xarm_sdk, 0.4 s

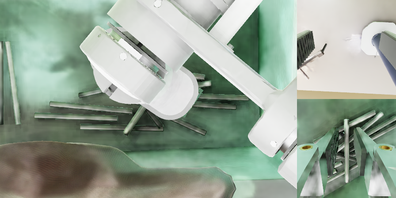R 520 -48 29, -2 -3 -100, -57 -82 4, 18. L 450 429 149, -8 3 -100, 2 -100 -4, 74. Camera 516 -79 870, -2 5 -100, 0 -100 -5
right.set_servo_cartesian([520.3, -47.8, 28.7, 177.7, 0.0, -34.5])
right.set_gripper_position(210)
left.set_servo_cartesian([449.7, 429.1, 149.0, -177.9, 4.6, 1.2])
left.set_gripper_position(843)

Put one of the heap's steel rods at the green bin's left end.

right.set_servo_cartesian([518.7, -48.2, 24.8, 177.8, 0.6, -34.6])
right.set_gripper_position(220)
left.set_servo_cartesian([448.5, 431.3, 149.0, -177.9, 4.6, 1.3])
